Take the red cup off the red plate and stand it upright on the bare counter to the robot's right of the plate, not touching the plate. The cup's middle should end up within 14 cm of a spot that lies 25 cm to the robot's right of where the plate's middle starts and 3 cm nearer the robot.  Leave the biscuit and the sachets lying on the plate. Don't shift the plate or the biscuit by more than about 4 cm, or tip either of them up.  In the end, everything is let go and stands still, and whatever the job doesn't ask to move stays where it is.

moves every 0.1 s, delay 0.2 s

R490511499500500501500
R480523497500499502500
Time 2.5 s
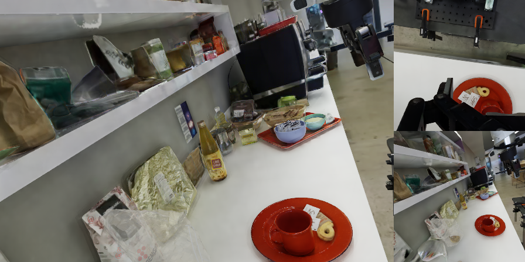C517 R580541378523597508471515405087e682461364

R481522497
R478528496500500501500
R474530495500500502500
R469534495500500503500
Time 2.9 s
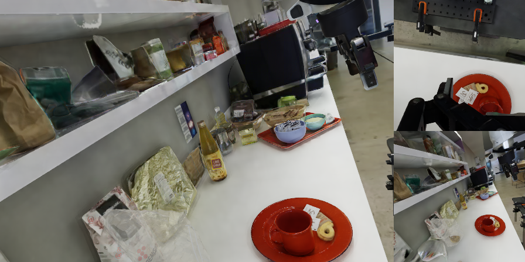C517 R576545378521597509472514405087e680460364

R467537494500500503491
R466538494501501503491
R465538495501501503493
R465538497501501503492
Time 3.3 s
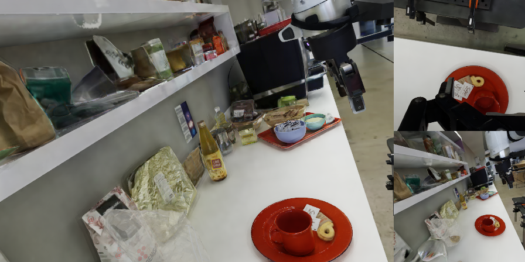C517 R567556377518598509474513404081e671457366

R465538499501500503492
R465538500502500503492
R464537500502500503492
R463537499502500503492
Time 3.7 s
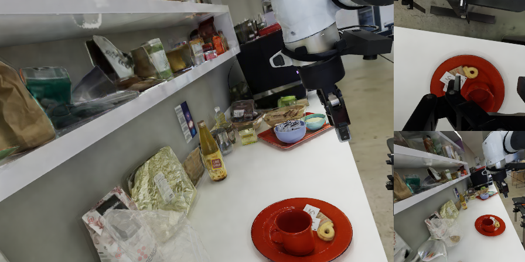C517 R558567375514599508474512404070e659455369

R462536498501500503494
R460536497501500503492
R459536497501500503492
R459536497501501503492
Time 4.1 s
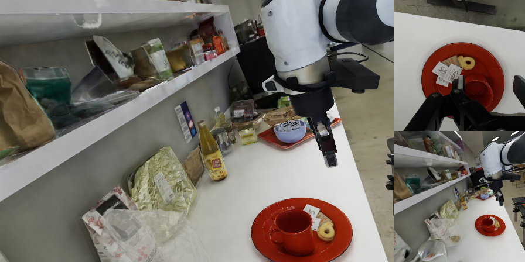C517 R550577374511599509474512404062e648455372

R459537497501501503500
R459537496
R461535496500500503500
R467527497
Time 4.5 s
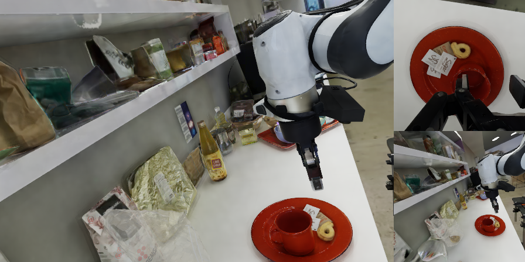C517 R540590373507599510475512404053e633457377

R471523498
R474518500
R476515501501501502500
R478513502
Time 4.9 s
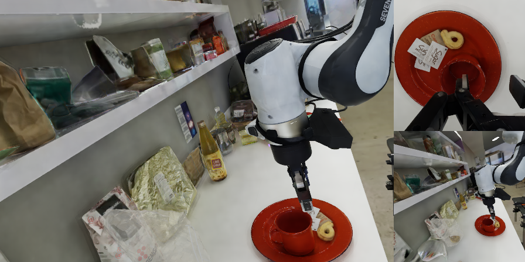C517 R532599371506599509475510404053e621461381

R481511502501501503500
R484509501
R485508501
R486507501
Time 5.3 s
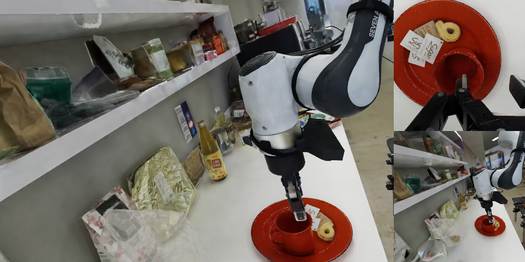C517 R528603371504600509475510404053e616463383

R486506501
R487506501
R489504501
R491502501
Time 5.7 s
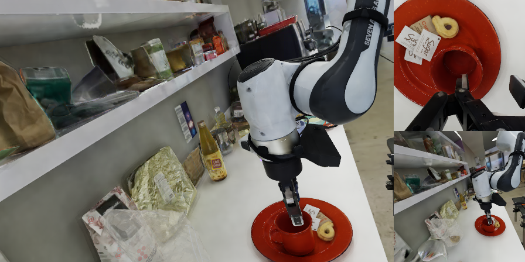C517 R526605371504600509475510404053e613465384

R492500501
R492499502
R494499502
R496499501
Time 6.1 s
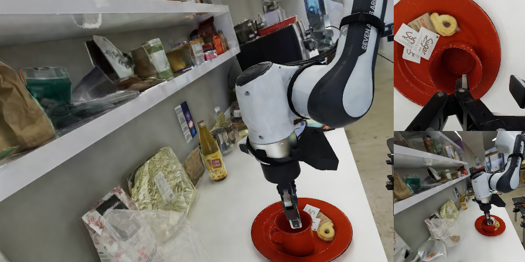C517 R525606371504600509475510404053e611466384

hold
hold
hold
hold
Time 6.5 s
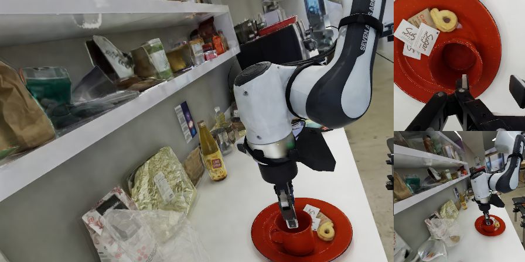C517 R523606372503599510474510404053e611466384

R500510502
R499520503
R498534504
R498544503
R498548502
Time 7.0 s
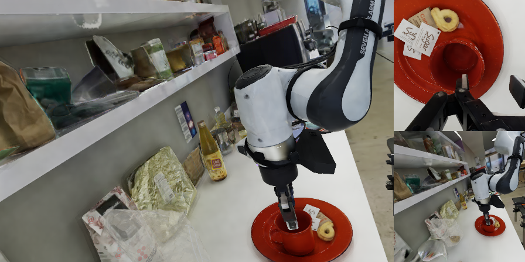C517 R523608372503599511474511404053e609467384

R498547501
R497540500
R496533500
R496523500
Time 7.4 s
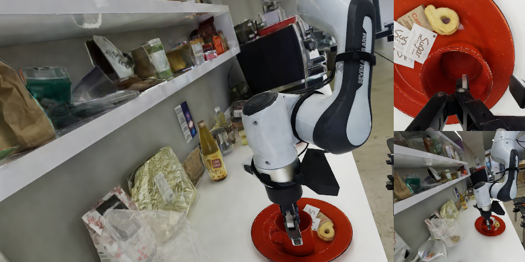C517 R524622374503599511474511404053e601473386

R496516500
R497508499500500501460
R497503499500499501460
R498500499500500501460
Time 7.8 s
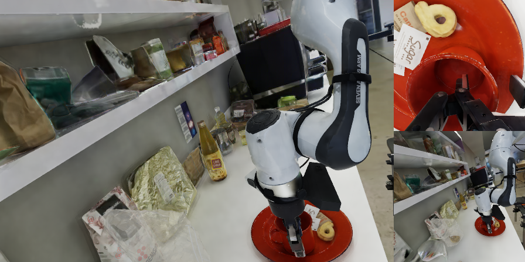C517 R524630374504599510474511404052e596478387

R498499500500500501460
R499499500500500501470
R499499500500500501480
R499499499500500501490
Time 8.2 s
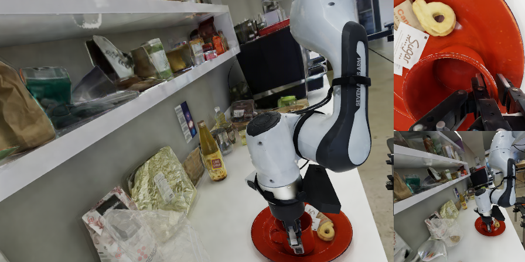C517 R523630374503599510475511404015e595478387

R500499499500500500493
R501499500500500500493
R501499500500500500493
hold
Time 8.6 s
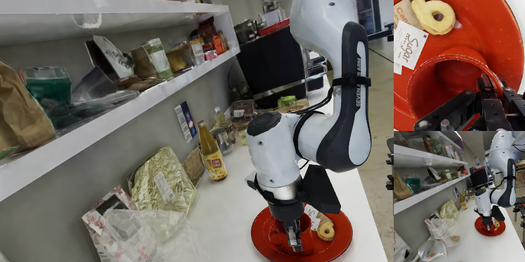C517 R523630374503599510475511404006e596478387

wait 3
R501488500
R501477500
R502457502
R504439503
R516432516
R527431530
R536450540
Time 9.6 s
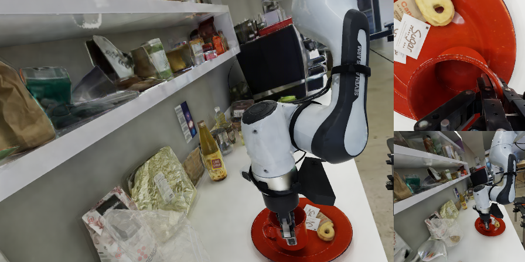C517 R520622374500599510474510404006e600474386

R541468545500499497493
R542483543499499497493
R540492540498498497493
R536495539498498498493
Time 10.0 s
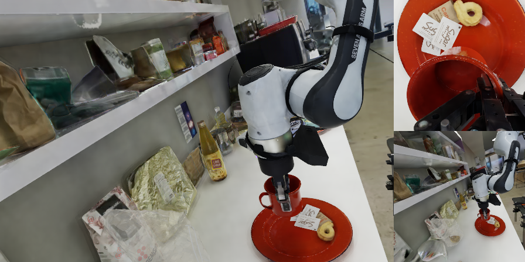C517 R524608383500599512473511404006e611466387

R532495539
R531494539
R530494539
R530493539
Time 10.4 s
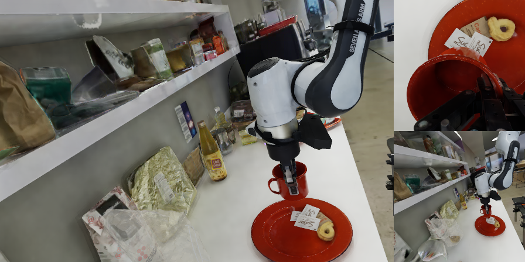C517 R535608398503599512474512404006e618463389

R529494539
R529494539
R529494538
R528496538
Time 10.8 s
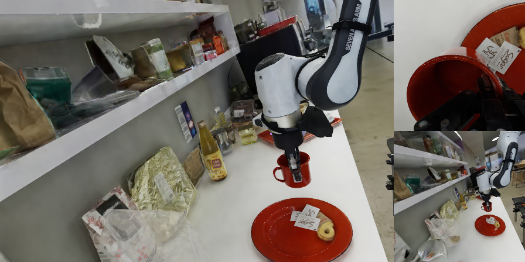C517 R542608411503599512474512404006e622461391

R528498538
R526499535
R520499525
R516500520
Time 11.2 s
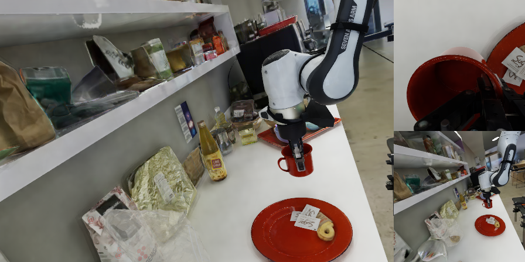C517 R549608422503599512474512404006e625461393

R513501516
R512502514
R511503513
R510503512
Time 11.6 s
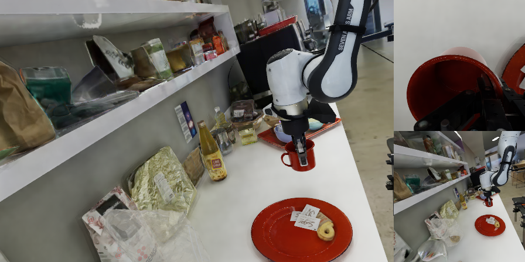C517 R555610430503599511474512404006e626461395

R508503511
R507504510
R506504509
R506505509
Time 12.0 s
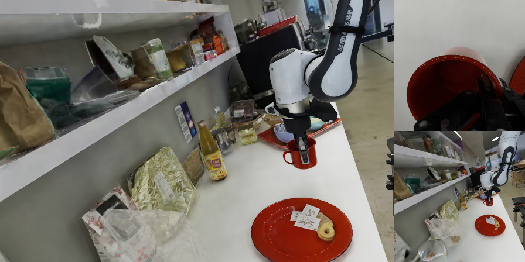C517 R557610434503599511473512404006e626461396

R506505508
R504504506
R503503504
R502502503
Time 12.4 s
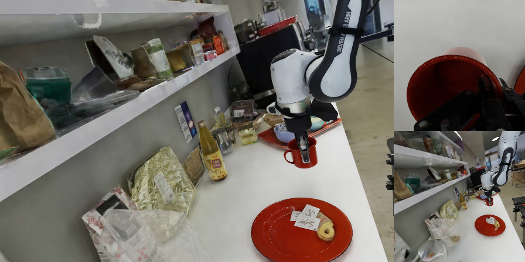C517 R558611436503599511473511404006e626461396

R502501503
R502501503
R502501502
hold
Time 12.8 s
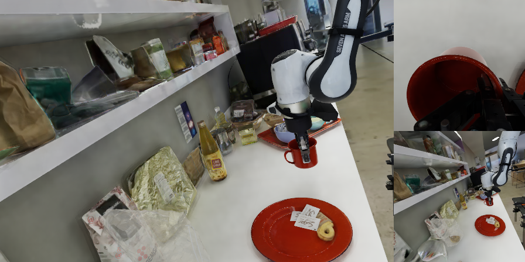C517 R559611436503599511474511404006e626461397

hold
R499500498
R499499497
R499499498
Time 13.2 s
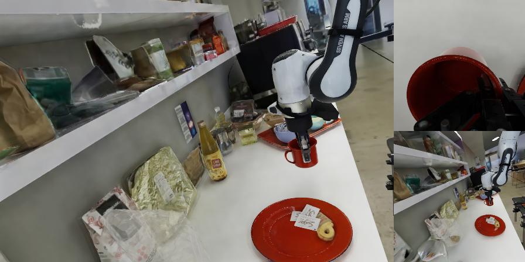C517 R559612437502599511475511404006e626461397

hold
hold
hold
hold
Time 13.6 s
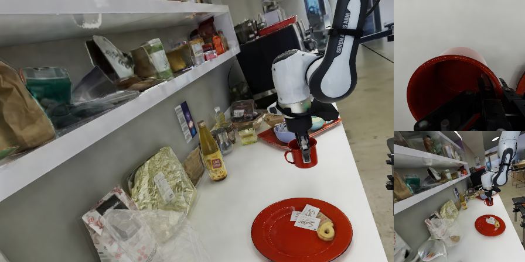C517 R559612437502599510475511404006e626461397

R500511500
R500522500
R500535500
R500545501
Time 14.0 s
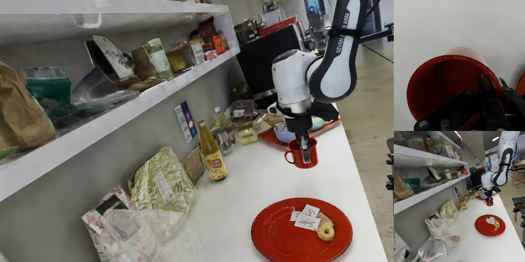C517 R559612436502599510475510404006e625462398

R500545502
R498542503
R495532504
R493524505
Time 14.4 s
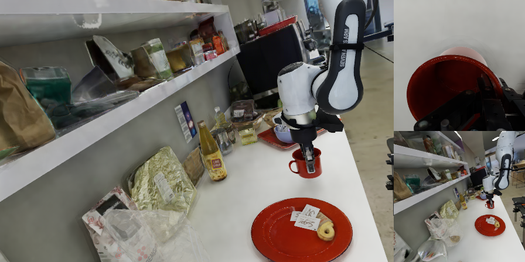C517 R561623435501600509475509403006e620466403

R493515505
R494509505
R495505505503501499537
R496503505503501499537
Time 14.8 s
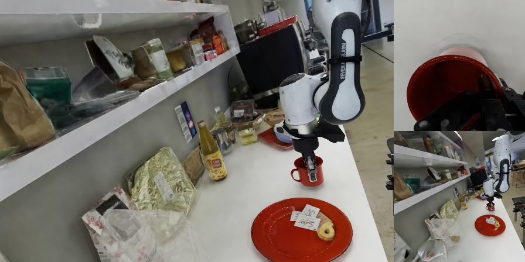C517 R560630435502600508475508403006e614470406

R496503505503500499535
R497503504502500499525
R499504503501500499516
R500504502501501499506
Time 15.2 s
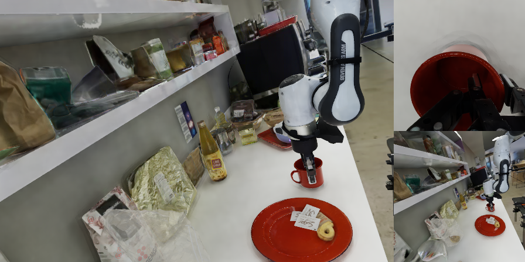C517 R559630436501600509475509404033e613470406

R500503501
hold
hold
hold
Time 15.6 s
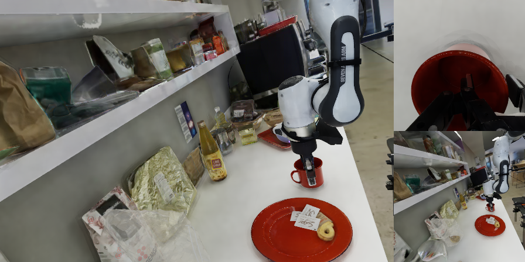C517 R559631437502599510475511404043e612471406

hold
R502499500
R502499500
R501483499500500500513
R501467498500500500513
R501444496500500500530
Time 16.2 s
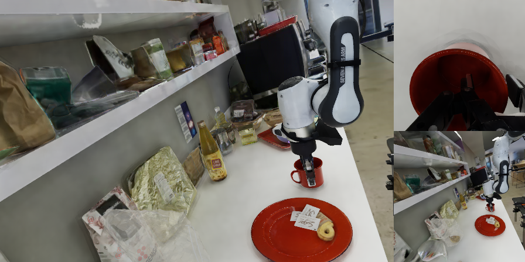C517 R559631436502599511474511404045e612471406

R503426494499500500520
R506419492499499500530
R511420490499498500521
R514443490499498499512
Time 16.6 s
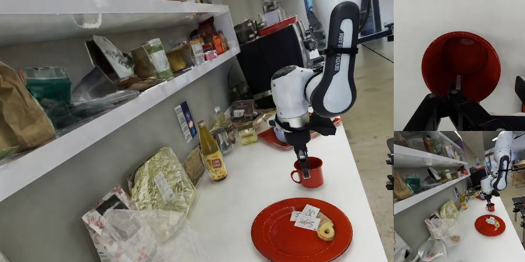C517 R556619437502599511473511404070e619466402

R515466491
R514486492
R512498493
R510501494
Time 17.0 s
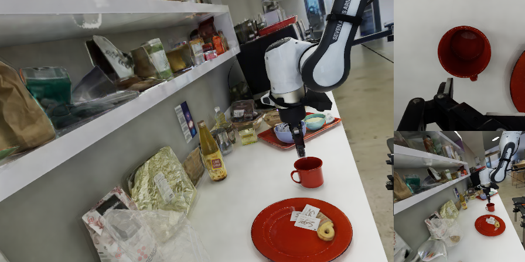C517 R556602436502599513474513404087e631459392

R508500494
R506498496
R504497497
R502496498
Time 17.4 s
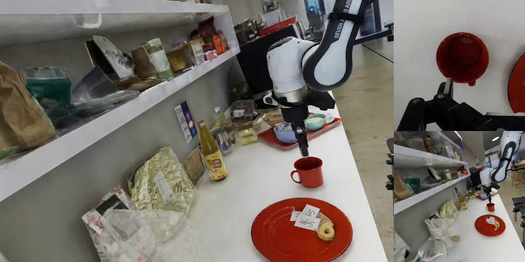C517 R558603435503599511474511404087e632458392

R501497499
R501498500
hold
hold
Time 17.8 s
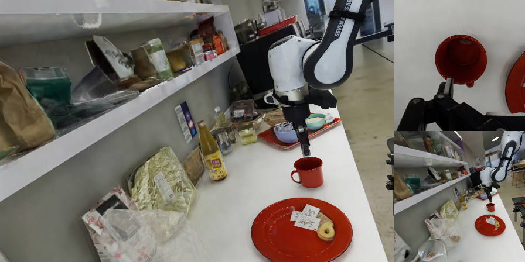C517 R559602434503599510475510404087e633458391

hold
hold
hold
hold
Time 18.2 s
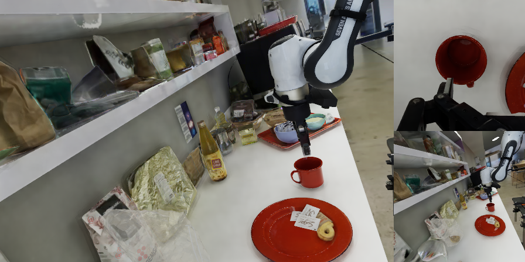C517 R559602434503599510475510404087e633458391

hold
hold
hold
hold
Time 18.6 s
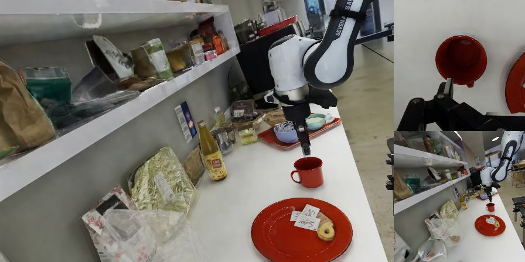C517 R559602434503599510475510404087e633458391

hold
hold
hold
hold
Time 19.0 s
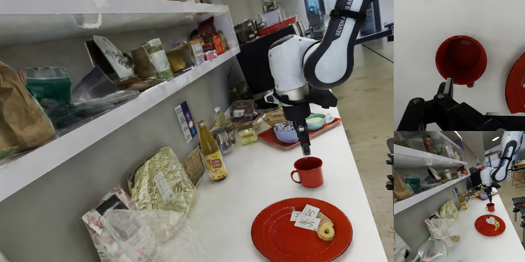C517 R559602434503599510475510404087e633458391

hold
